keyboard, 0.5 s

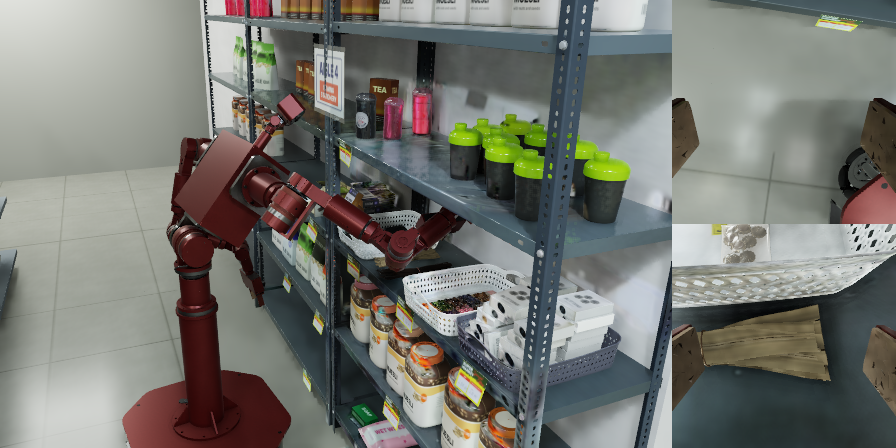R 319 729 1865, -16 74 65, 96 -3 28, 74. L -350 1231 2389, 20 97 11, 50 0 -86, 74. Base. Head -30 56. Camera 814, 0 34 94, 100 0 0

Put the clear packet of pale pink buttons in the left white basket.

R> d47 f22 s146 k10 e7 L> d1 B 0 0 -0.3
